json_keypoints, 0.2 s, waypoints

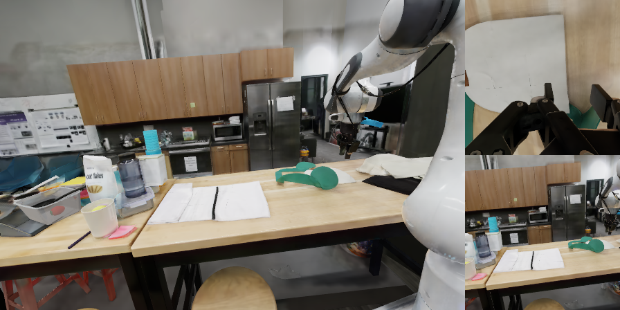R 512 -305 157, 13 -3 -99, -94 31 -13, 45. Camera -107 413 411, 94 -24 -25, -27 -96 -9
{"arm": {"points": [496.1, -301.5, 276.3, 542.2, -315.5, 161.6, 480.9, -294.9, 153.0]}}

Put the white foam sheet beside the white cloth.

{"arm": {"points": [501.4, -296.0, 198.7, 549.7, -307.6, 84.7, 487.0, -292.1, 75.3]}}
